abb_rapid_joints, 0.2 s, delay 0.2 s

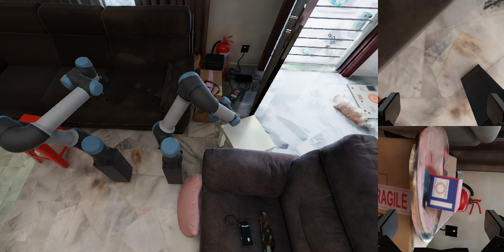R joints -242 -58 109 -13 29 55, 549 -528 518, 95 8 -31, 30 3 95, 85. L joints -205 -116 117 -90 -91 18, 328 242 740, -3 0 -100, -68 -73 2, 85. Camera -481 -388 1698, 53 2 -85, 4 -100 0
T_ROB_R: MoveAbsJ [-241.6,-57.9,108.7,-12.5,29.5,55.2], vmax, fine, tool0;
T_ROB_R: g_MoveTo 84.7;
T_ROB_L: MoveAbsJ [-204.6,-115.5,117.1,-89.9,-90.9,18.2], vmax, fine, tool0;
T_ROB_L: g_MoveTo 84.9;

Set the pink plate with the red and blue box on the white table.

T_ROB_R: MoveAbsJ [-236.2,-48.9,108.3,-43.1,31.6,75.5], vmax, fine, tool0;
T_ROB_R: g_MoveTo 84.5;
T_ROB_L: g_MoveTo 85.0;
